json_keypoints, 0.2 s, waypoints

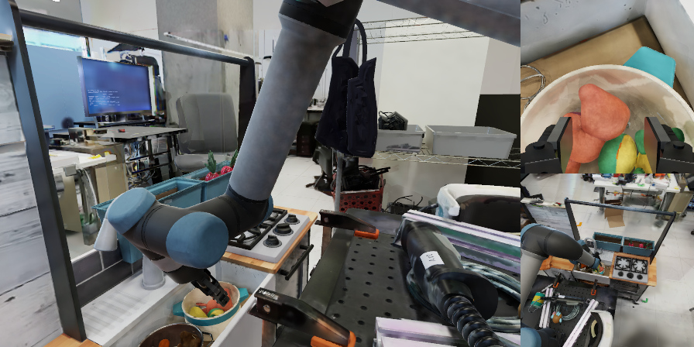R 623 -102 91, -15 -54 -83, -94 33 -5, 44. Camera 274 355 502, 45 -86 -25, -89 -46 0
{"arm": {"points": [640.5, -38.0, 190.4, 653.0, -112.8, 92.1, 592.7, -91.6, 89.1]}}

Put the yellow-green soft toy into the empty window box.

{"arm": {"points": [641.2, -39.8, 187.3, 653.4, -114.7, 89.0, 593.0, -93.2, 86.0]}}
